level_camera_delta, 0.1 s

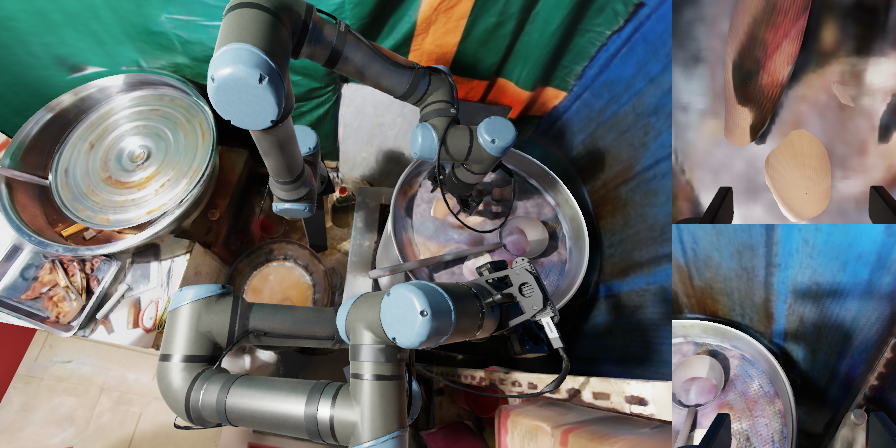R 333 572 76, 82 57 11, 20 -10 -98, 88. L 309 846 398, 0 100 0, 67 0 -74, 88. Camera 1749, 0 93 36, 100 0 0

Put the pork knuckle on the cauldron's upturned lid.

L500538498500494500500
